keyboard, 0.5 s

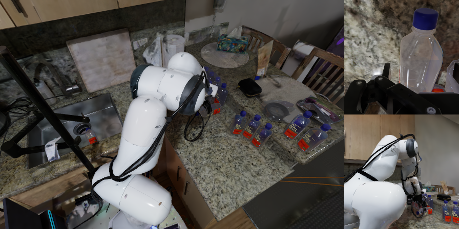R 212 834 755, 29 95 10, -34 1 94, 87. Camera 897, 0 76 64, 100 0 0

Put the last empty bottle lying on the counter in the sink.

> d1 f30
